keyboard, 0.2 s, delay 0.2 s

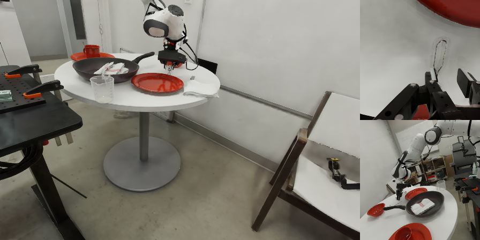R -32 292 1052, -4 86 51, -100 -4 -1, 34. Camera 336, 6 52 85, 99 -11 0

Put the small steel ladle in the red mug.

> f4
